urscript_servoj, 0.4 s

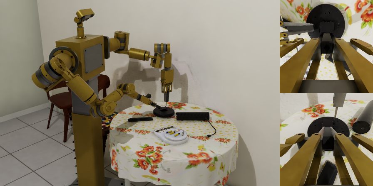R joints -53 98 37 -75 11 49 16, 413 208 77, 45 70 -55, 84 -54 0, 0. L joints 7 73 -19 -76 -79 106 143, 465 243 127, 0 1 -100, 57 82 0, 0. Camera 929 -1620 875, -32 88 -34, 94 34 0
servoj([-0.9295, 1.7028, 0.6466, -1.3127, 0.1887, 0.8621, 0.2809]) # right
rq_move(255) # right
servoj([0.1260, 1.2798, -0.3278, -1.3190, -1.3744, 1.8489, 2.4953]) # left
rq_move(254) # left

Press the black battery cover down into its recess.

servoj([-0.9349, 1.7009, 0.6440, -1.3205, 0.1839, 0.8675, 0.2856]) # right
servoj([0.1357, 1.2931, -0.3174, -1.3169, -1.3676, 1.8341, 2.5073]) # left
rq_move(255) # left
